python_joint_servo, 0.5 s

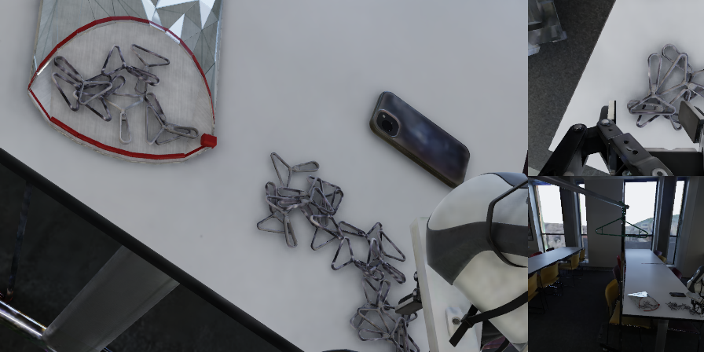R joints -24 34 -16 -118 17 149 49, 432 -385 25, -2 0 -100, 98 -21 -2, 64. Camera 302 210 696, 38 -52 -76, -22 -85 47
arm.servo_j([-0.424, 0.596, -0.281, -2.068, 0.295, 2.609, 0.860])
arm.gripper.move(0.064)

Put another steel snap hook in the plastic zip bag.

arm.servo_j([-0.433, 0.617, -0.271, -2.053, 0.327, 2.631, 0.836])
